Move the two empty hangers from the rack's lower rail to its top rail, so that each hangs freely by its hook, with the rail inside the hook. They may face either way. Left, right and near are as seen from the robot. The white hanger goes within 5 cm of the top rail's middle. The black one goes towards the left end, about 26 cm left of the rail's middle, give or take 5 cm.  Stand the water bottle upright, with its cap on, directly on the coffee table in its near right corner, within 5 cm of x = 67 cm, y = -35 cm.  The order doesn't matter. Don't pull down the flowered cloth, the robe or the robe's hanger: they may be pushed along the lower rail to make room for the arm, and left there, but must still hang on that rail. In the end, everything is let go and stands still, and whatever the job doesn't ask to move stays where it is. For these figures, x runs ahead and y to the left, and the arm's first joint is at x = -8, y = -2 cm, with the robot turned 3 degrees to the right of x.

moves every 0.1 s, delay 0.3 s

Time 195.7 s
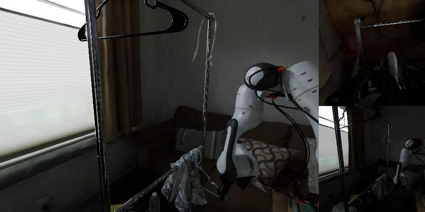C511 R584670438492600506427499432006e606504406

R500488499500500500494
R500476499
R500464499
R501461498
R502462494
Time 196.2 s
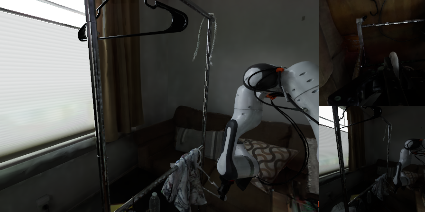C511 R584669438493599508427500431006e605503405

R503471492
R504480491
R504486491
R503490491
R503490492
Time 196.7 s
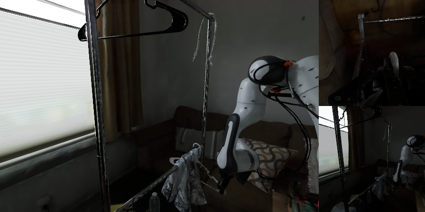C511 R583661440492599509428501431006e606498401

R502490493
R502490495
R501492497
R501495498
hold
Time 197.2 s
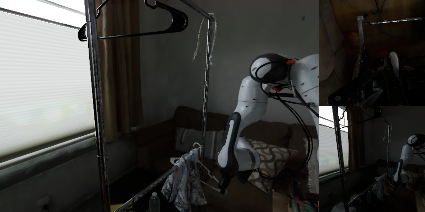C511 R584660438493599508428500431006e607496399

hold
R499503500
R499503501
R499503501
R499503501
